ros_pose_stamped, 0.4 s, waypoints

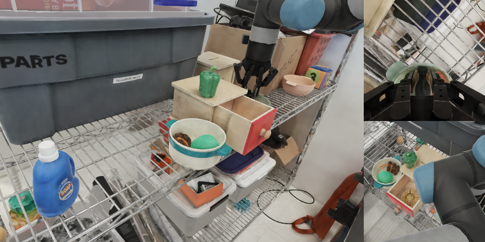R 725 -261 65, 0 -1 -100, -72 -69 1, 26. Camera 360 371 346, 62 -60 -51, -65 -75 9
pose: {position: {x: 0.7246, y: -0.2615, z: 0.0653}, orientation: {x: 0.920, y: -0.392, z: 0.000, w: 0.003}}
gripper: {position: 0.0256}

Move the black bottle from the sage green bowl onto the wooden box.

pose: {position: {x: 0.7245, y: -0.2614, z: 0.0643}, orientation: {x: 0.920, y: -0.392, z: 0.001, w: 0.003}}
gripper: {position: 0.0005}
